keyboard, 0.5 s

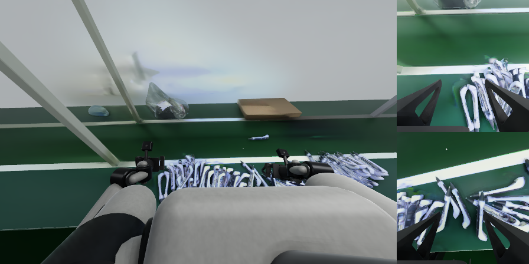R 391 580 265, -5 90 43, 99 11 -12, 88. L -238 536 314, -2 71 70, 100 1 2, 89. Base. Camera 701, 0 71 70, 100 1 0

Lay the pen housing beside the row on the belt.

B 18 17 0.1
